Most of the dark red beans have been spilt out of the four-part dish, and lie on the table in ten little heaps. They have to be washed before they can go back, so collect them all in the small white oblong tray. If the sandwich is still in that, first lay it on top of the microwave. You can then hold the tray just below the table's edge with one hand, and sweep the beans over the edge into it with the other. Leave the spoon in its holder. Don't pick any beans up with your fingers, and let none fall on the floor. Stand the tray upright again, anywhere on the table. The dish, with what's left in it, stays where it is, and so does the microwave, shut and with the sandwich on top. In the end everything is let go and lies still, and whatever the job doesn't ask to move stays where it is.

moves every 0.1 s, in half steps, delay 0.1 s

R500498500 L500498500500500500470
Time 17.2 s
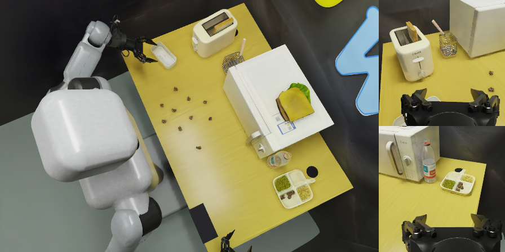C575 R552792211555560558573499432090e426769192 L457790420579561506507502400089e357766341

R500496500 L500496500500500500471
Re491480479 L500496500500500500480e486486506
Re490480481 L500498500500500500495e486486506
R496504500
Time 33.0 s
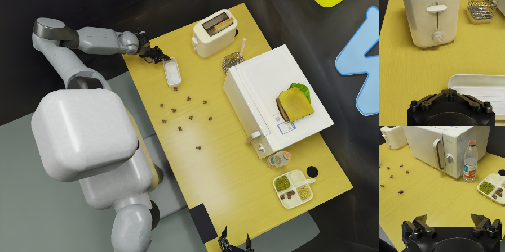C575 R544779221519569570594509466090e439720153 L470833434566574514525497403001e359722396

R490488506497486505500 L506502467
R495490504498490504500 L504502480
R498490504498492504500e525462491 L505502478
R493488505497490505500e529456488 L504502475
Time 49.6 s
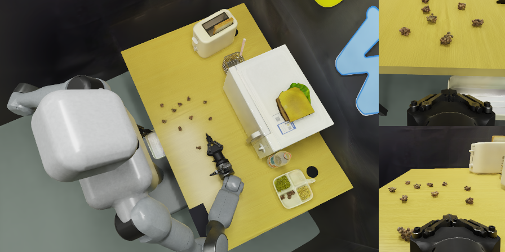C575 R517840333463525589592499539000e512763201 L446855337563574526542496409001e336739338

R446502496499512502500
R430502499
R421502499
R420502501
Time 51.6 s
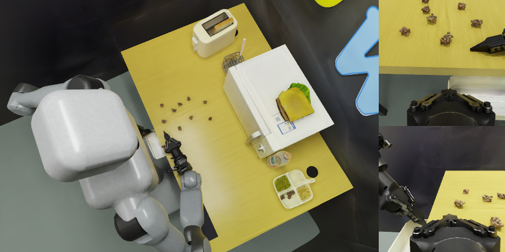C575 R459839334449525582585499553000e501767196 L446855337563574526542496409001e336739338

R461504484498486499500
R460504481497486501500e512496507
R460504481497486501500
R465490484500488500500
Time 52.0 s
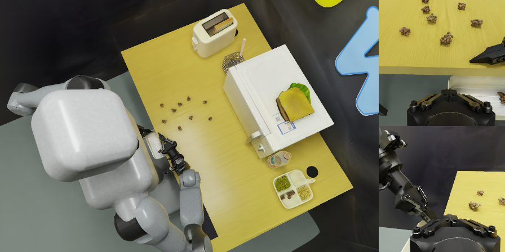C575 R453839332443525578581499559000e502767197 L446855337562574526542496409001e336739338

R475474487500492500500
R502450501
R525430513
R537434520
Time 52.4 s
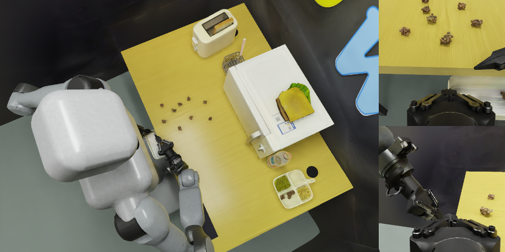C575 R449835330439527575578501563000e504765196 L446855337562574526542496409001e336739338

R537446520
R522466514
R510480507
R501488503
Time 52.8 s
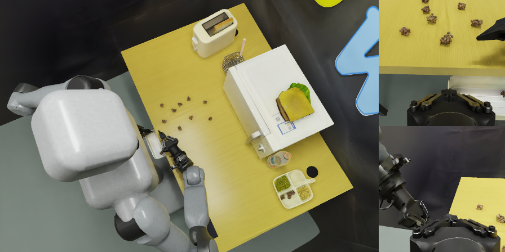C575 R455828333440527575578500563000e507763195 L446855337562574526542496409001e336739338

R501490503
R500490504
R500490504
R501490503
R501494503
hold
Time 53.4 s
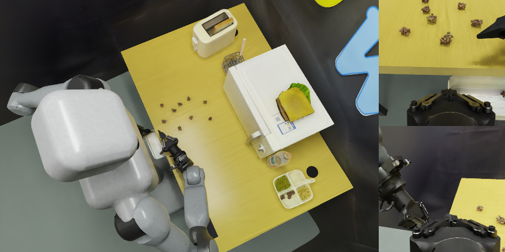C575 R455827333439526575578500563000e507762195 L446855337562574526542496409001e336739338

hold
hold
R512500504 L498500504
R523502508500502500500 L497500505
R532504512500504500500 L497500505
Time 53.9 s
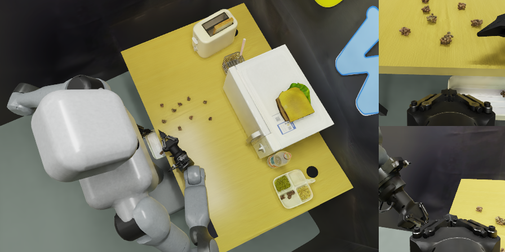C575 R456826333439525575578500563000e507762195 L446855338562574526542496409001e336739338

R528504510500504500500 L495500504
R520502509 L496500503
R520502509500504500500 L496500503
R526504511 L498500504
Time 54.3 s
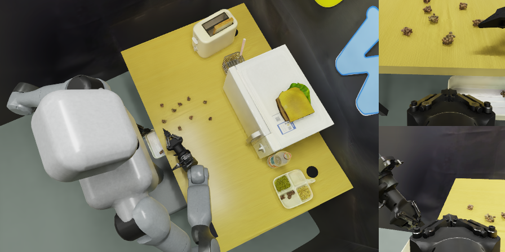C575 R461827335441525577579500561000e508762196 L445855338562574526542496409001e336739339

R528504510498504499500 L497500505
R530504511498504499500 L497500505
R528504510500504500500 L497500505
R530506511501504498500 L498500504
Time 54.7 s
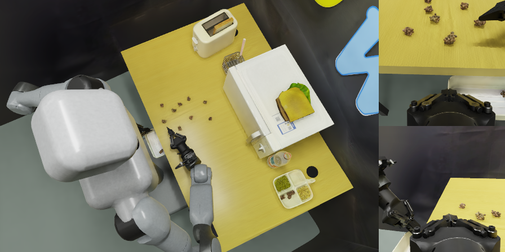C575 R467827337443526578581500559000e509762197 L445855339562574526542496409001e336738339

R528504510500504500500 L496500503
R527502510500504500500 L496500503
R527504510500504500500 L495500504
R528504510500504500500 L497500505
